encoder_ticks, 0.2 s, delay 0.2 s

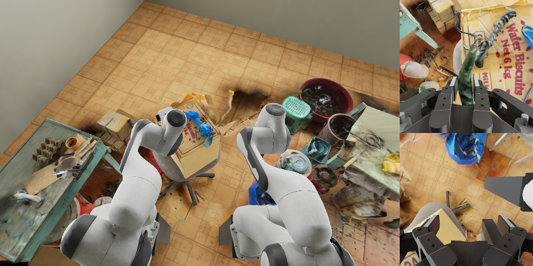R joints 0 -40 1 -154 0 111 45, 322 -276 428, -4 -1 -100, -100 -3 4, 85. L joints 10 -34 -36 -152 -3 135 -95, 401 141 414, 29 20 -94, 49 -87 -3, 23. Camera -116 -4 1388, 48 -1 -88, 3 -100 2
2052,1589,2055,296,2044,3315,2555,85,2167,1657,1634,317,2011,3583,968,23

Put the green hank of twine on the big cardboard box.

2052,1589,2055,296,2044,3315,2555,85,2271,1869,1470,456,2122,3635,842,0
